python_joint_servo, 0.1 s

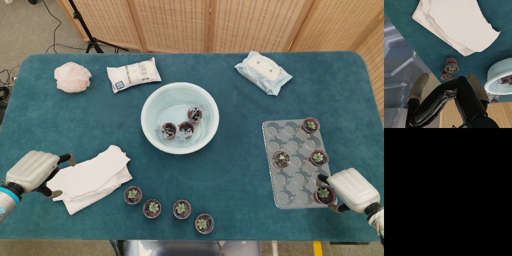R joints 23 -58 -14 -91 -90 65 1, 279 -399 106, -12 36 -93, 95 32 0, 52, tips -20 91 124, -36 133 144, -29 81 87, -42 78 75, -55 82 61. L joints 2 -58 -56 -105 127 3 -29, 359 327 177, -18 -49 -85, 94 -33 0, 69, tips 33 80 127, 49 138 137, 46 76 89, 53 76 66, 69 76 56. Camera 209 -26 859, 37 0 -93, -6 -100 -2
right.servo_j([0.400, -1.016, -0.243, -1.580, -1.576, 1.140, 0.011])
right.gripper.move(0.052)
right.move_thumb(-0.020, 0.091, 0.124)
right.move_index(-0.036, 0.133, 0.144)
right.move_middle(-0.029, 0.081, 0.087)
right.move_ring(-0.042, 0.078, 0.075)
right.move_little(-0.055, 0.082, 0.061)
left.servo_j([0.031, -1.016, -0.982, -1.837, 2.213, 0.048, -0.514])
left.gripper.move(0.069)
left.move_thumb(0.033, 0.080, 0.127)
left.move_index(0.049, 0.138, 0.137)
left.move_middle(0.046, 0.076, 0.089)
left.move_ring(0.053, 0.076, 0.066)
left.move_little(0.069, 0.076, 0.056)

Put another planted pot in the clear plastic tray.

right.servo_j([0.391, -1.024, -0.240, -1.548, -1.558, 1.138, 0.039])
right.gripper.move(0.039)
left.gripper.move(0.074)
left.move_thumb(0.033, 0.081, 0.127)
